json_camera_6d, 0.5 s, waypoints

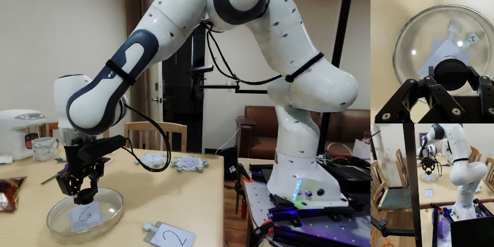R -296 214 562, -1 97 23, -36 21 -91, 55. Camera 417, 1 -97 -23
{"arm": {"position": [-0.296, 0.214, 0.562], "rotation": [0.932, 0.095, -0.350, -0.363, 0.215, -0.907], "gripper": 0.055}}

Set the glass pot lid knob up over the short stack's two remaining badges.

{"arm": {"position": [-0.295, 0.183, 0.553], "rotation": [0.933, 0.090, -0.348, -0.359, 0.217, -0.908], "gripper": 0.088}}
